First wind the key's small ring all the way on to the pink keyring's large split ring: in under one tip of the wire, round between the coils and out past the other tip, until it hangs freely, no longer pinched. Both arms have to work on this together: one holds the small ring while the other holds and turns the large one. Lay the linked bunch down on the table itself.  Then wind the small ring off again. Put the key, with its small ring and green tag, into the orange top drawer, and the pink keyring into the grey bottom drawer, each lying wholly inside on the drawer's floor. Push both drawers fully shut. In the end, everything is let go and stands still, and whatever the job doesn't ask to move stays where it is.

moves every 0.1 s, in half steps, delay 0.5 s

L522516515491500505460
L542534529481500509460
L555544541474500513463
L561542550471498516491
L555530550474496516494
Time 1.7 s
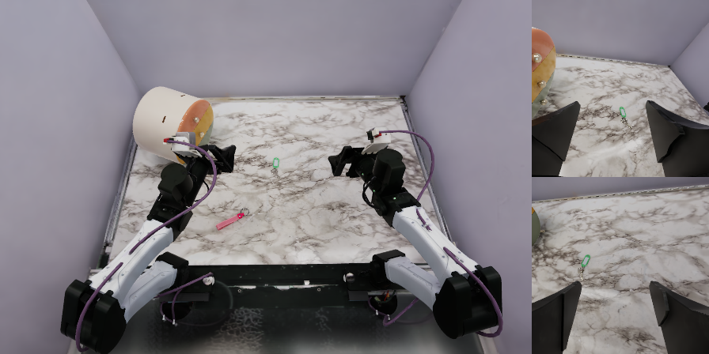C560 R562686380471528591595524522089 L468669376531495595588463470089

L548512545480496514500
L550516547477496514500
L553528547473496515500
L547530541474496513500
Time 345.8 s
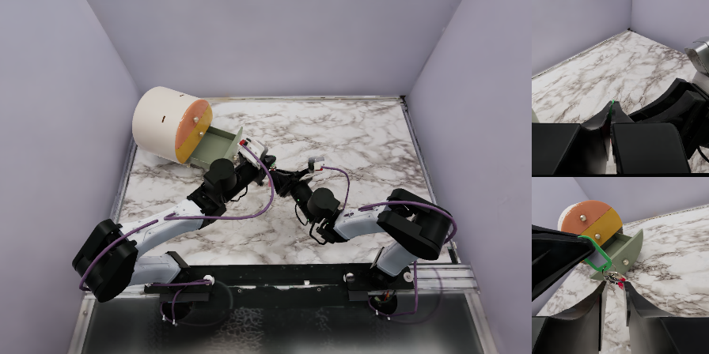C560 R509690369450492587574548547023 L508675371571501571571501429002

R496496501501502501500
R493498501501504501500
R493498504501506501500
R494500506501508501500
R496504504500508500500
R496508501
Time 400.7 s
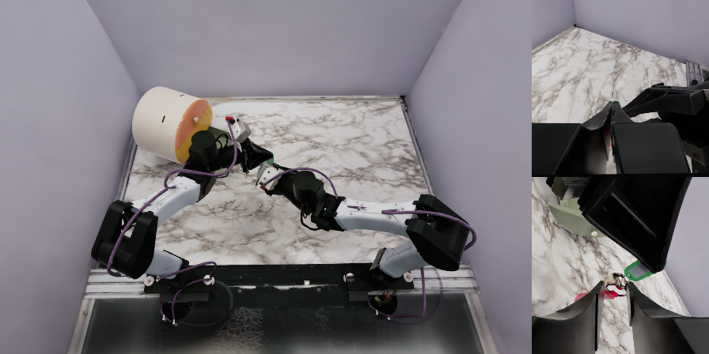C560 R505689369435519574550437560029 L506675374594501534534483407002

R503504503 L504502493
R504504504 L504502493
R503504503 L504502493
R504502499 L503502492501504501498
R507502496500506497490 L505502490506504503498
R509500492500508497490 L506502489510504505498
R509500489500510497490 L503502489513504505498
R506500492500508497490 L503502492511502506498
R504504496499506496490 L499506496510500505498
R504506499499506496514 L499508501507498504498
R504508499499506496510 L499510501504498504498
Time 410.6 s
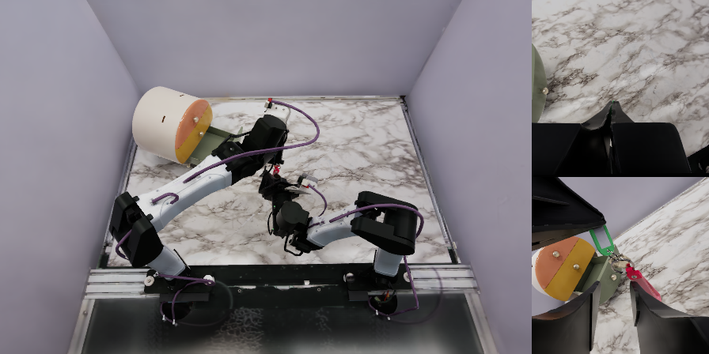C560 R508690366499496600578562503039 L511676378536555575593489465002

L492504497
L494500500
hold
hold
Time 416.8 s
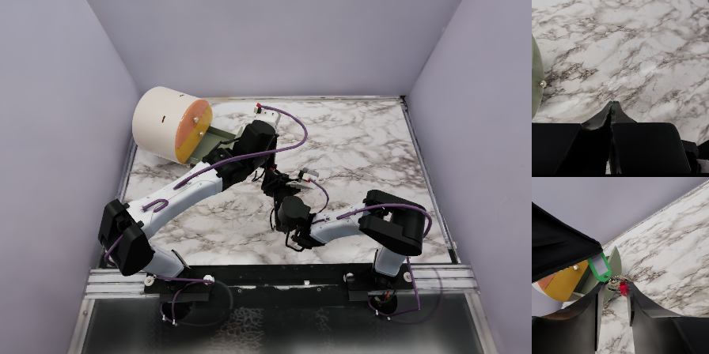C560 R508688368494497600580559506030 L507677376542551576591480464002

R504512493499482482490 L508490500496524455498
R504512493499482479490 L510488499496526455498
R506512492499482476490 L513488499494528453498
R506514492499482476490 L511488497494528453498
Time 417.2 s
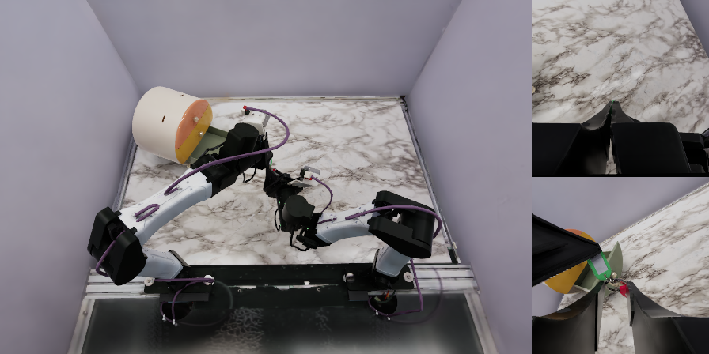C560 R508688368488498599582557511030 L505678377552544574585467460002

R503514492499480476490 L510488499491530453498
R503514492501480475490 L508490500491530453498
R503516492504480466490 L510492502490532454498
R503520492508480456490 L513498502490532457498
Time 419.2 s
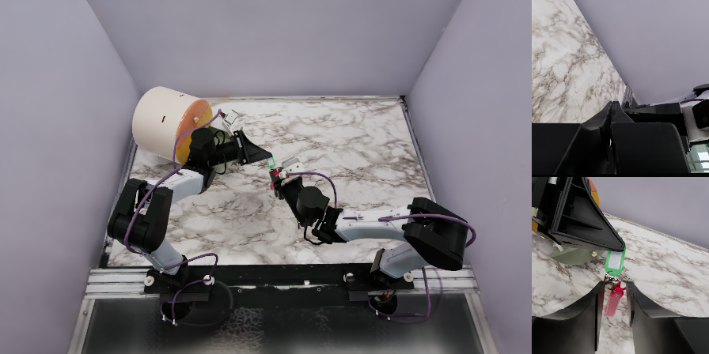C560 R509685366455502589588487545030 L504680378594501535519415451002

R500512497 L498502504
R503508500 L498502504
R501504499 L498500504
R503504500 L498500504
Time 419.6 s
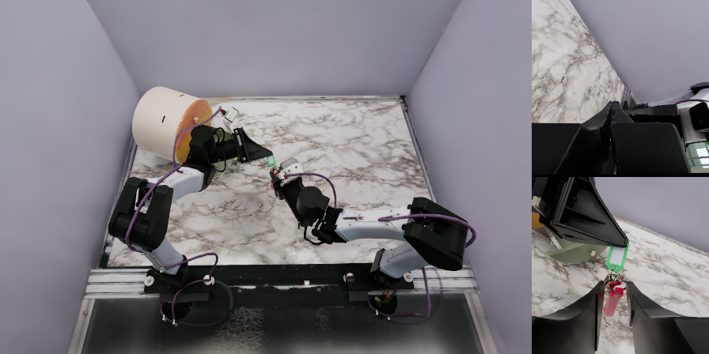C560 R509685366455502589588484545030 L505679379595500533517415450002

R503504500 L498500504
R503504500 L498500504
L498500504
L498498504
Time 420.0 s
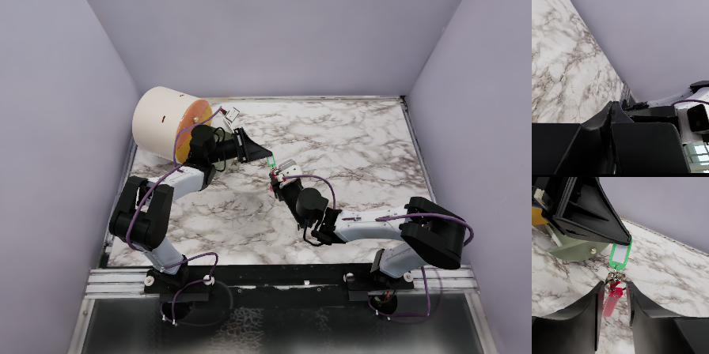C560 R509686366454502589587483545030 L505679378595500532516415450002

L498498504
L498498504
L498498504
L498498504
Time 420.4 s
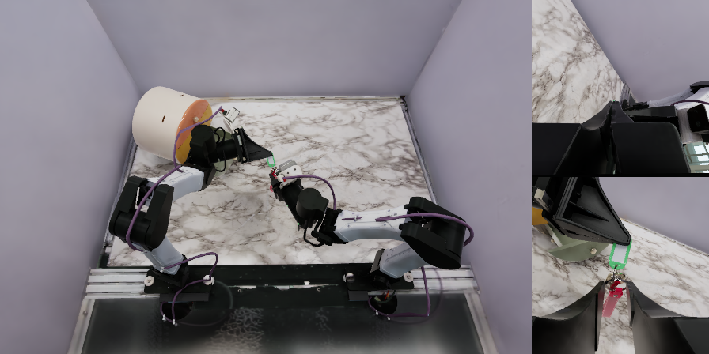C560 R509687366454502589587483545030 L505679378595500532517414451002

L498498504
L498498504
L498498504
R499502499507498487490 L498498504
R496502498513496476490 L498498504499500499498
R494502497519494468490 L498498504
R493502496524494461490 L501500504
R492502494524492458490 L500500503497502497498
R492504494527492455490 L500498503
R492502494527492455490 L500496503
R490502493527492455490 L500494503500502497498
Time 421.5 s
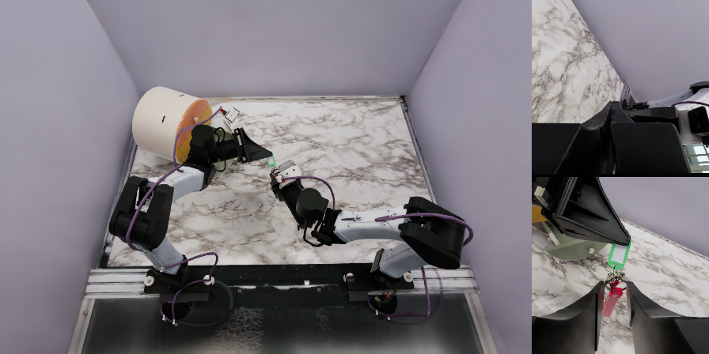C560 R509687366454502589586476545030 L505679378595501532517414451002

R490500493528490454490 L500494500
R490502493530486453490 L500494500
R490504493531484451490 L499494501
R489504491532484450490
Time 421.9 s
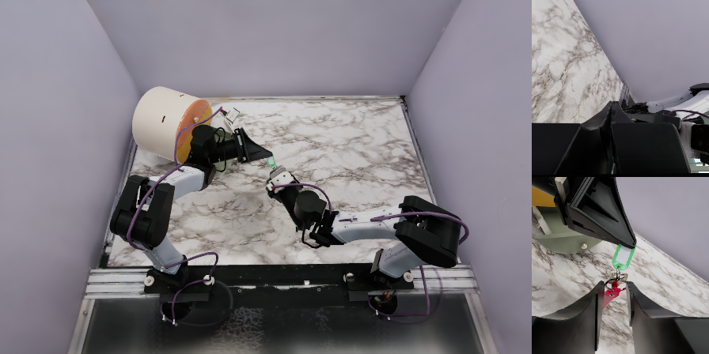C560 R508687365453501588579456543030 L505680379595501532517413454002

R489504491534484451490
R489506491535484450490
R490504493526486464490
R492502494518490475490
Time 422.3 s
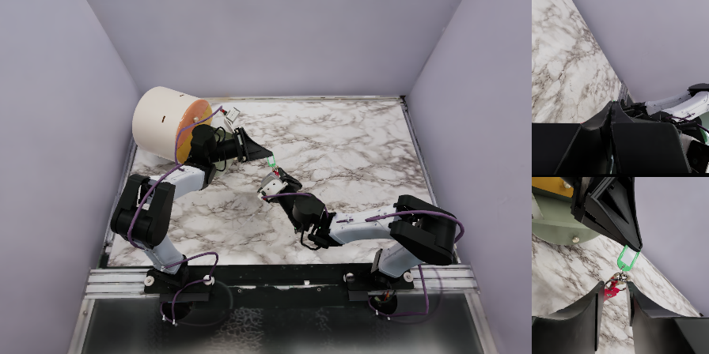C560 R508687365450500586566435539030 L505680379595500531515413454002

R493500496510492488490
R496502496504494493490
R496504496502494496490
R496504496
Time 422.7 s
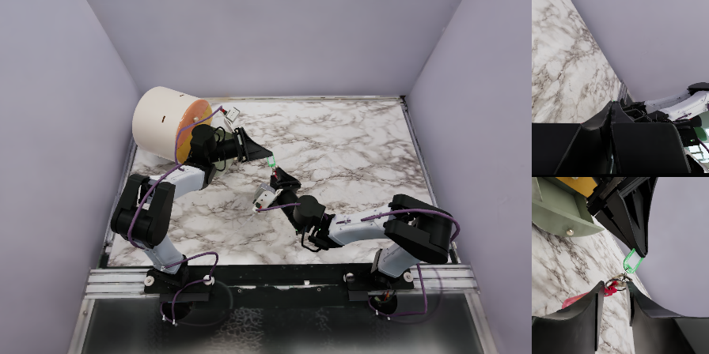C560 R507688364444499583548418531030 L505680379595500530515413453002

R496504496
R497504497
hold
hold
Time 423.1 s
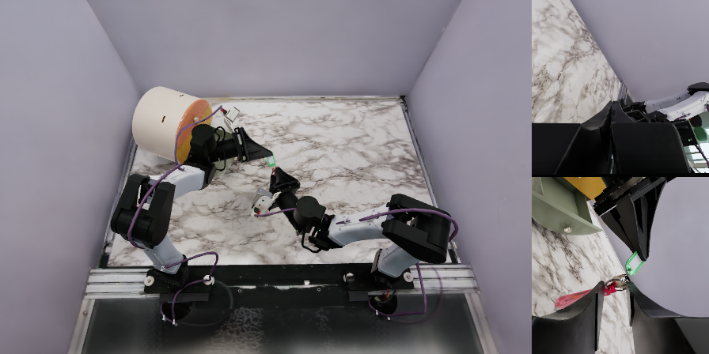C560 R507688364443499582544415529030 L505679379595500530515413453002

hold
hold
hold
hold
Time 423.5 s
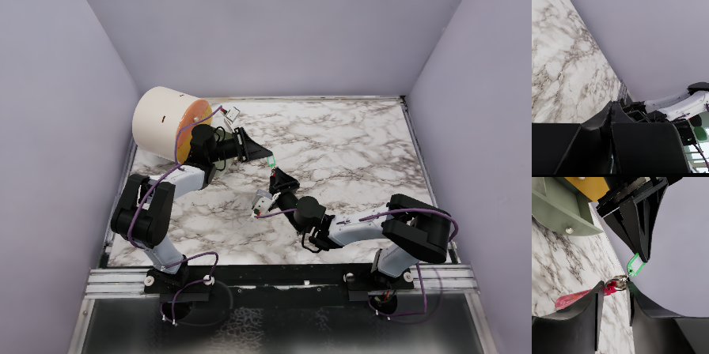C560 R506688364442499581542414529030 L505679379595500530515413453002

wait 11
R500502500504500493490
R499504499512498486490
R499504499516496479490
R499504499520494475490
R497506500517498481490 L501496499504494513498
R494506500512504489490 L501494499509486527498
R493504501507508496490 L503490497515482539498
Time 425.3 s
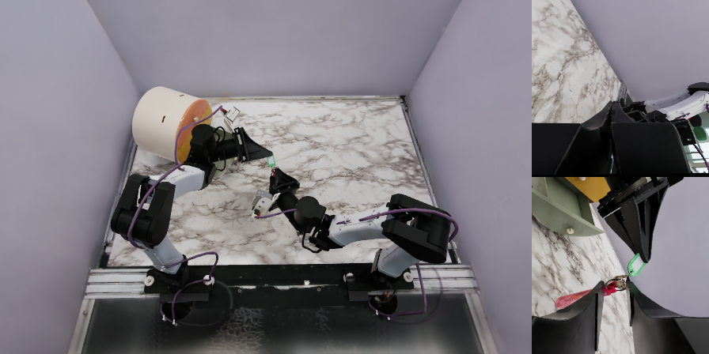C560 R506688364441499581541414529030 L505679379595500530515413453002

R493494501508512503490 L504478496521480546498
R494488503507516507490 L504478496521480549498
R493492504506518506490 L504484496520482550498
R493494504504518504490 L504486496518484551498
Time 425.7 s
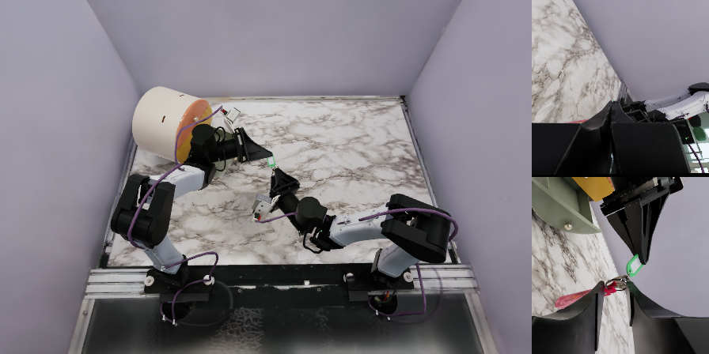C560 R507690364439500579532409525030 L505682379595505532519412456002

R491492505504518507490 L504484496518486551498
R491490505505518509490 L504482496517488550498
R490486507504520510490 L504478493519490549498
R490484504504520510490 L504478493517494547498
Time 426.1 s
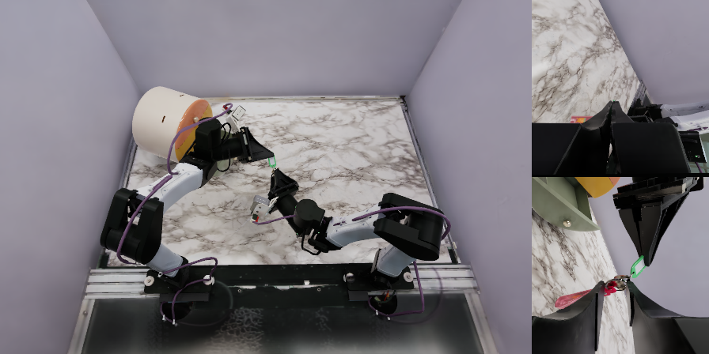C560 R507690364443498582535409522030 L506680378588523541542422454002

R491482505503522511490 L507478493516496546498
R494486506503524511490 L510482493512500544498
R496492507503526511490 L514490495507500543498
R497496506501526510490 L517496495503502544498
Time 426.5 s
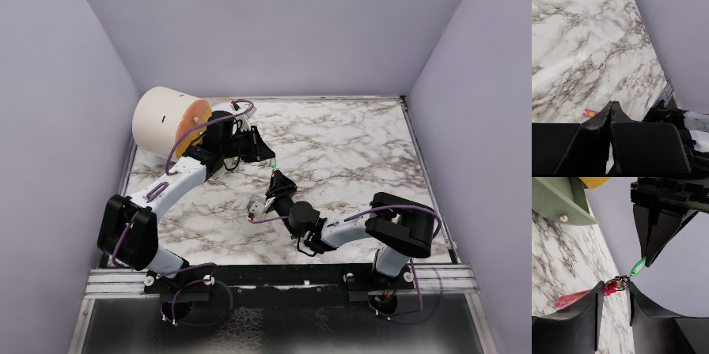C560 R506691364449498586536409520030 L507681378576543548564437456002

R496496504501524510490 L517496495502504542498
R496492504501524510490 L519494493499506540498
R496492504503524511490 L519494493498506538498
R494492503503518509490 L514494492499508525498
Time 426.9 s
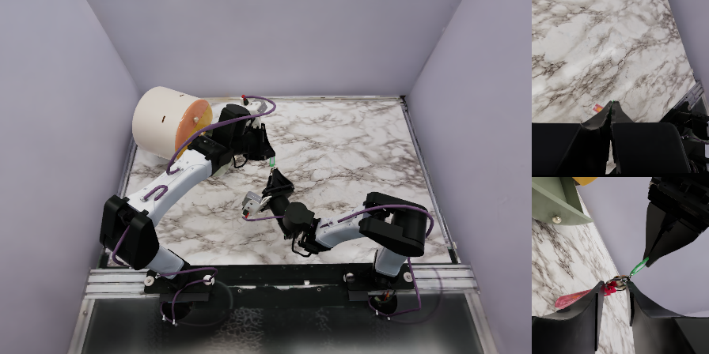C560 R505690365456496590541410516030 L507679378562558553578455457002

R494494500503512506490 L512494489500508514498
R494494497503508506490 L510490488503508503498
R496490498503508506490 L513486488504510499498
R497490500503508506490 L517484489506510497498
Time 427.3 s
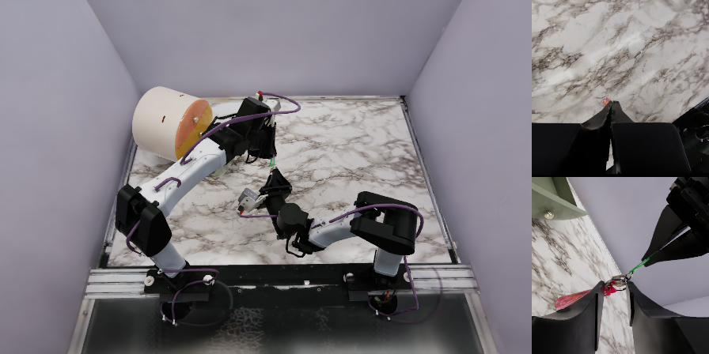C560 R505690366465495594544411512030 L509680379546571552587473459002

R499490501503508506490 L519484491504510496498
R500490500504506504490 L519484491504510496498
R500490500 L517484492503508494498
R500492500 L514488492502506496498
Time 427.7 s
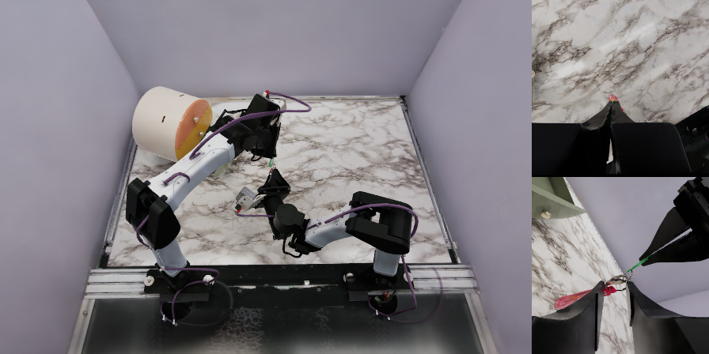C560 R505690366467495594545412511030 L508681379541576551589479460002

R499494501 L510490493500504494498
R496496501 L509492495500504494498
R496498501 L507494493
R496498501 L507496493
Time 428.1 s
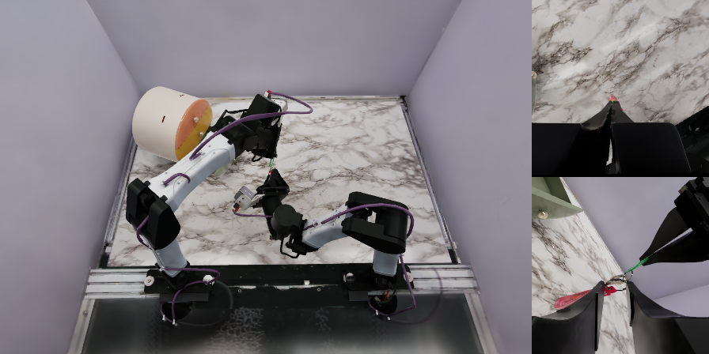C560 R505690366471493596547412508030 L509680379541575552589481458002

R496498501 L506496494
R496498501 L506496494
R496500501 L506498494
L503500494
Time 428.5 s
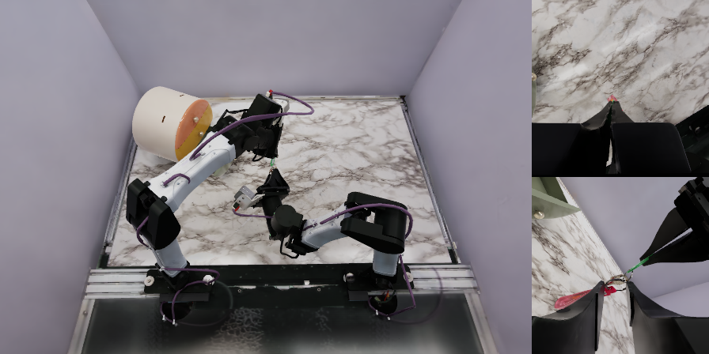C560 R505689366472493596548412507030 L509680379542575552588481457002

L502502496
L502502496
L502504496
L501504499
L501504499
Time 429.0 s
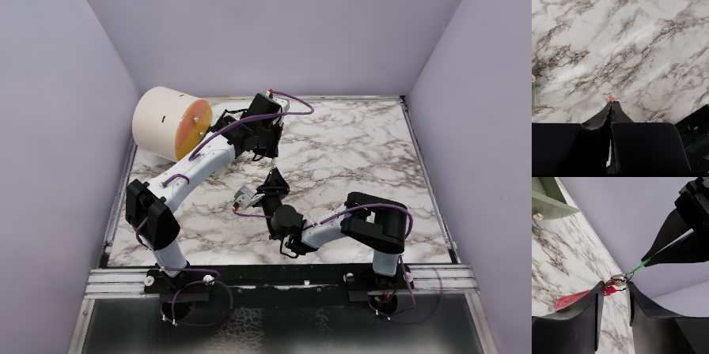C560 R505689366472492596548413507030 L510679379543574552588480456002

L500504497
L500504497
L499504499
L499506499
L499506499
L499504499
hold
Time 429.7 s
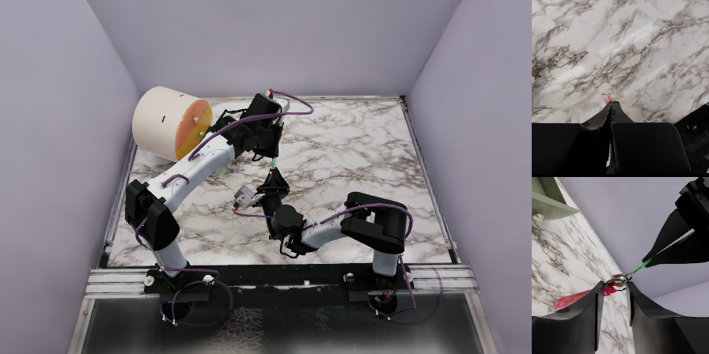C560 R505689366472492596548413507030 L510679378544573552587479456002

hold
hold
hold
hold
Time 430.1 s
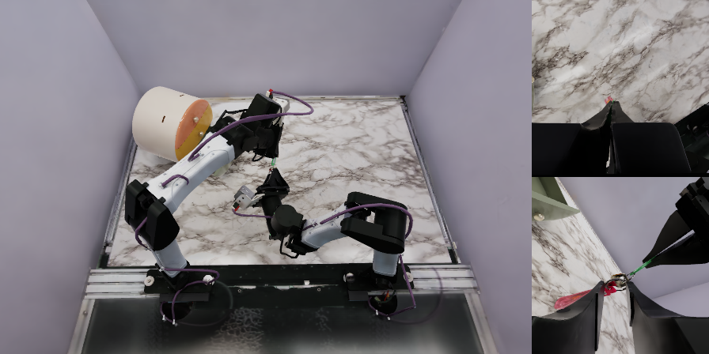C560 R505689366472492596548412507030 L510679378544573552587479456002

R500500500497500500514
R500500500499500501511
R501500499499500501509
R504492499 L494508494
R506490500501502507500 L493510493494498506498
R506488500501502507500 L493510493494500506498
R506490500503502506500 L493510493494500506498
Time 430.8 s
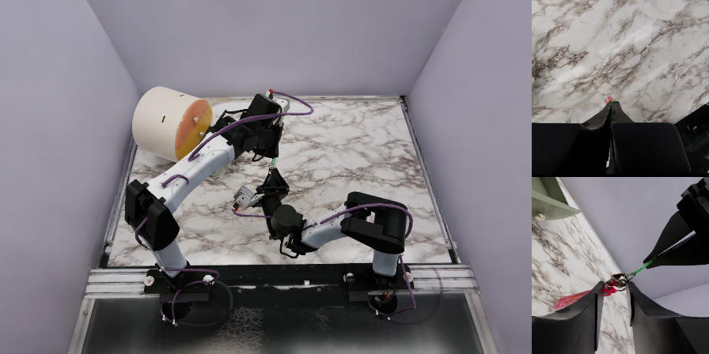C560 R504690366470494595545411509040 L510678379545572553587479455002

R506490500 L495510491493500504498
R509488495497502520500 L495508491496498504498
R512490489492500532500 L496506493500496503498
R515492486487500545500 L497504494
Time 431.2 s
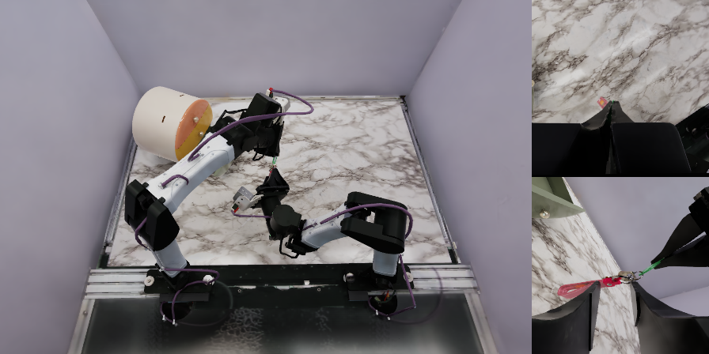C560 R504691366470495595545411509040 L511678379545572553587479455002

R517490483484500551500 L500500497506496500498
R517490481483500555500 L500498497510494499498
R516494482482500556500 L500500497510494499498
R516502482482502553500 L501498499513494499498
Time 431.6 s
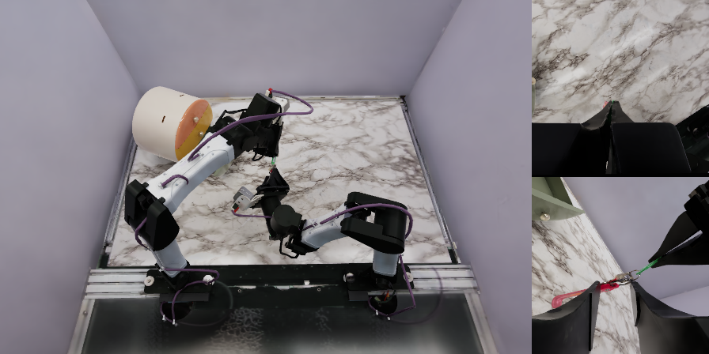C560 R504690366470494595550414510040 L510679379543573553588480456002

R515506483480502552500 L506496506514494498498
R513508485480504549500 L505496509516494496498
R513508488480504549500 L505496509516492496498
R513506490482504550500 L505496509516492496498
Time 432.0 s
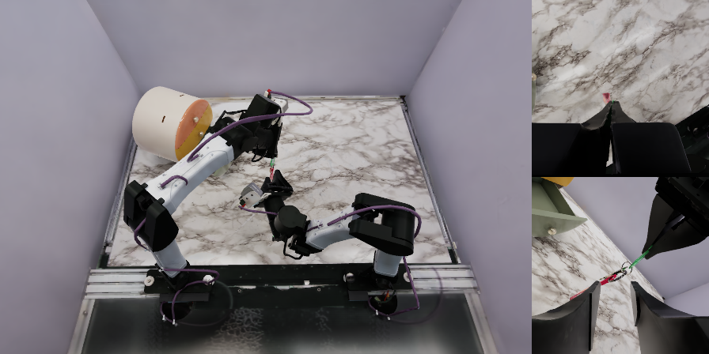C560 R506688363471492595570431516040 L509679377542574553589480458002

R514510492482506550500 L507494510517492498498
R513510493482506550500 L507494510517492498498
R510508496482506550500 L507494510517492498498
R510508499484508551500 L505494509517492498498
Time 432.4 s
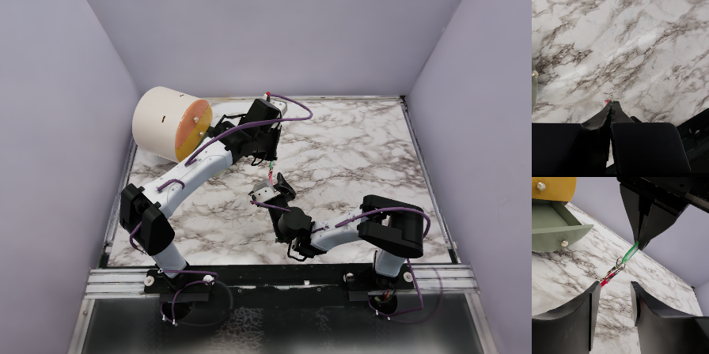C560 R507688362473493596586453520040 L508679377541572556589482459002

R511510500484508551500 L505494509517492498498
R511512503486510549500 L505494509517492498498
R511510506486510549500 L505494509516492496498
R510508507487512551500 L504494510516492496498
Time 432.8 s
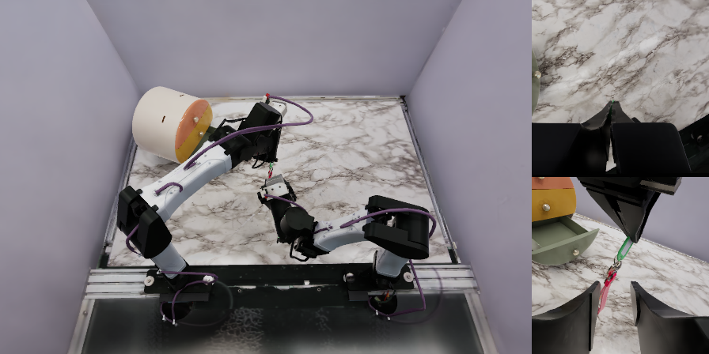C560 R507688361477493597595478522040 L508679377539570560590484461002

R511508512489514552500 L504494510517492498498
R511508517489516552500 L505494509517492498498
R509508521490516553500 L505494509516492499498
R508510523491518555500 L505494509516492499498
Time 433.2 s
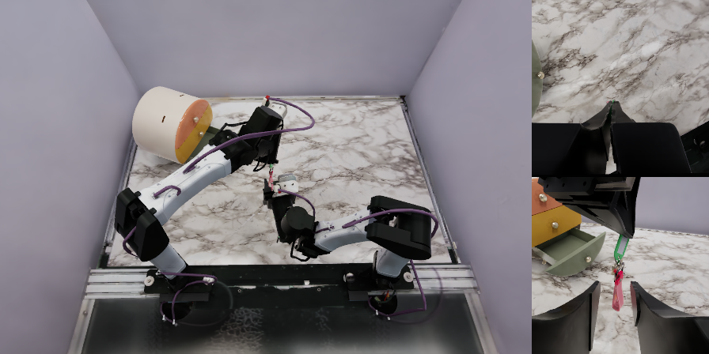C560 R507688361480494598598505520040 L508678376537567564591486462002

R504510524493518554500 L504494510516490499498
R504508524494518555500 L503494509516490499498
R504504527496518556500 L504494507517490498498
R504502521497516541500 L503494509514492498498
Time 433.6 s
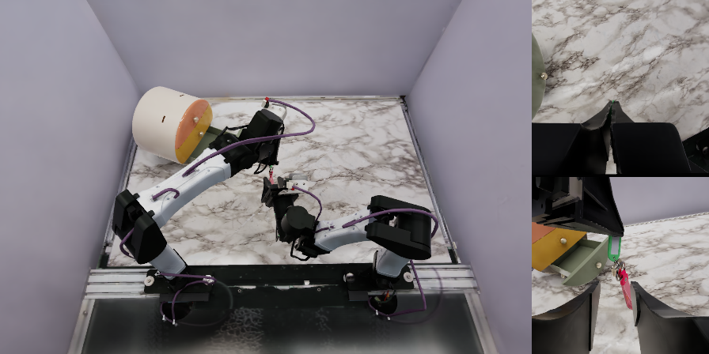C560 R508688362487495599594531514040 L508678376536565567592488463002

R504502516499512525500 L503494509513494496498
R501502510500508511500 L504494510511494497498
R503502509498506504500 L504496510509496497498
R501504507 L504498507507496499498
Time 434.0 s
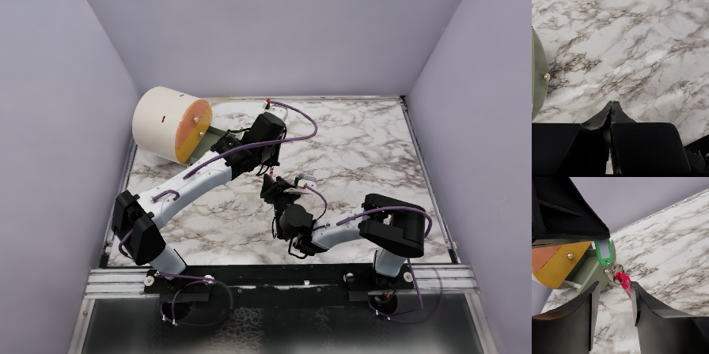C560 R508689364495496600584554507040 L508678376533563571593490465002

R501504507 L504496504
R501506507497504494500
R501510504497502491500
R501512501497500491500
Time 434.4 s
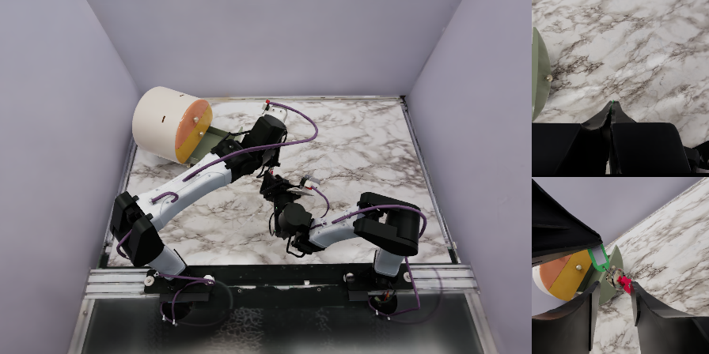C560 R508689365499496600576564504040 L508678377532560573594491467002

R500510500499500493500
R500506500
hold
hold
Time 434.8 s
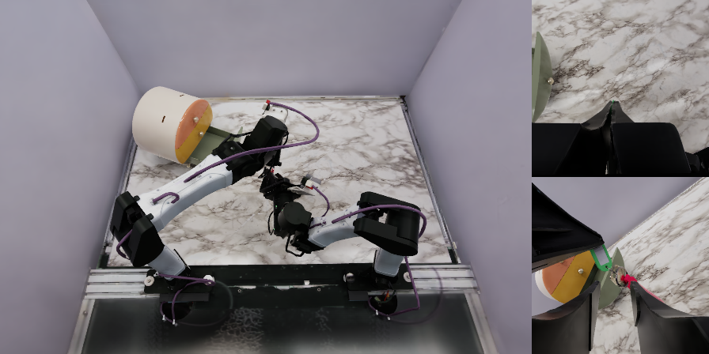C560 R509688366501496600575566502040 L509677377531558575594491468002

hold
hold
hold
hold
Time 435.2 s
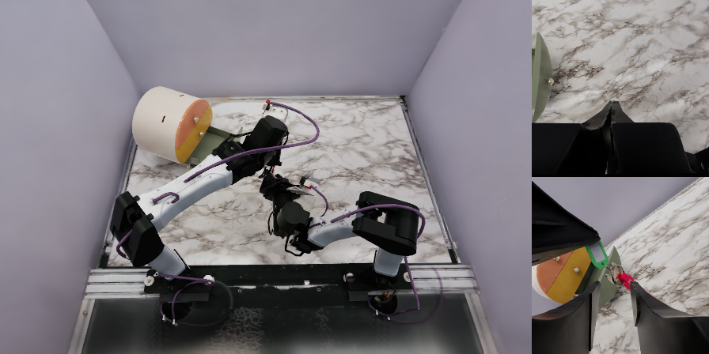C560 R509690366501497600577564502040 L509677377531558575594491468002

hold
hold
hold
R503496497501484501500
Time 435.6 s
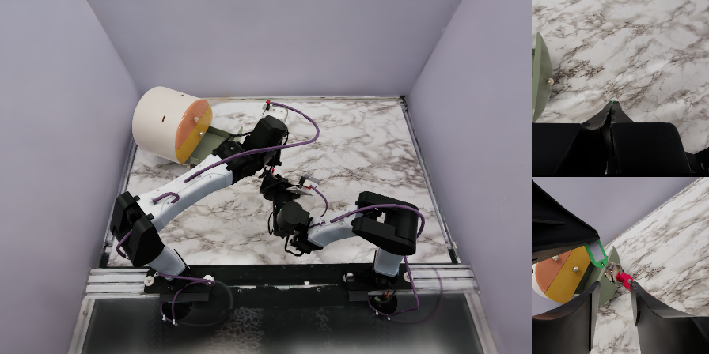C560 R509690366501497600577563502040 L509677377531558575594491468002

R506498492501468501500
R509498492501454501500
R506494489503444503500
R496492490501438504500
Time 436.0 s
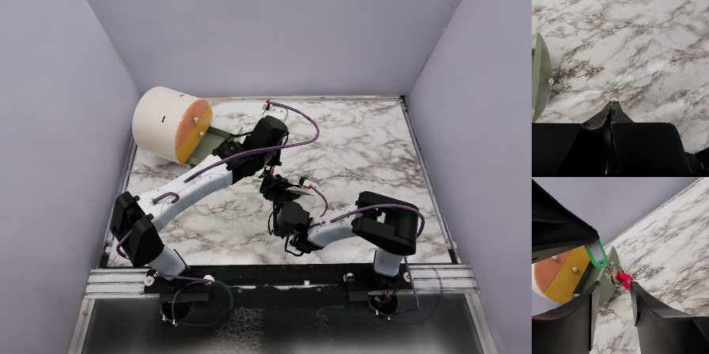C560 R509690366501497600578563502040 L509677377531558575594491468002

R489502486500434503500
R486506485499432501500
R483506483499430501500
R482506481499430501500
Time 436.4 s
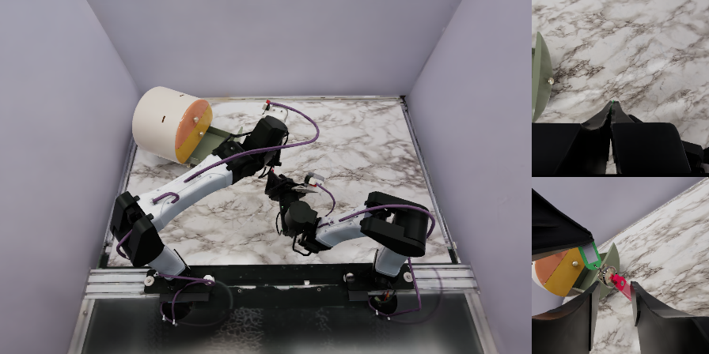C560 R512690367488496599578562512040 L508677377531558575594491468002

R479504478500428503500
R478504477500428503500
R479502475498426504500
R478498474498426504500
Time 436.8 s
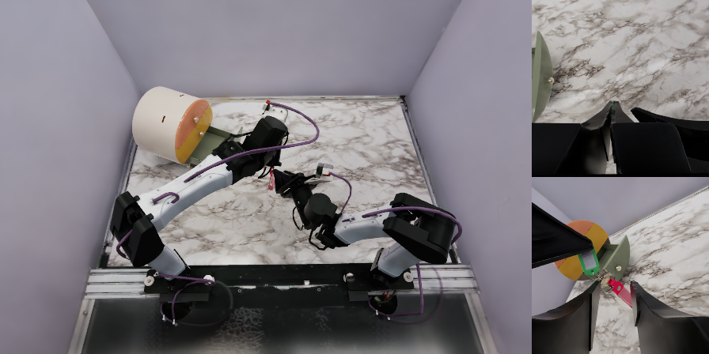C560 R515690369464495593573561531040 L508677377531558575594491468002

R477498472498426504500
R472500474498426504500
R470492477500426506500
R469480479503426509500
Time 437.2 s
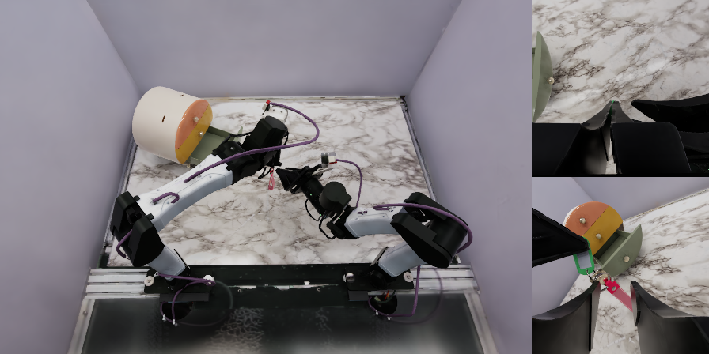C560 R516690371442495581563560549040 L508677377531558575594491468002

R471472481505428511500
R471470481507430510500
R472472479507434510500
R478474477505446509500
